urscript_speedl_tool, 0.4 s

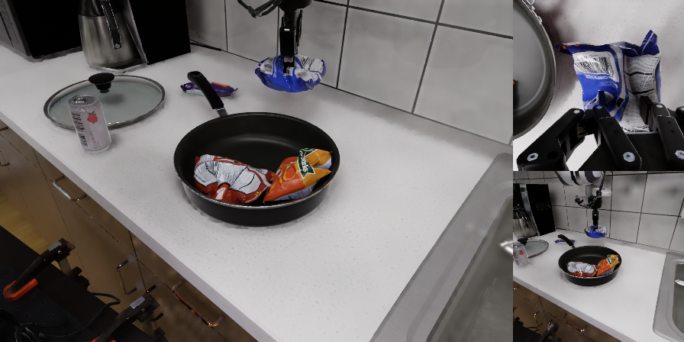R 68 291 751, 1 100 1, 21 -1 98, 38. Camera 423, 0 60 80, 100 0 0

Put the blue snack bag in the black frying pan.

speedl(in_tool([0.021, -0.108, -0.010, 0.00, 0.01, -0.04]), a=5)
rq_move(144)
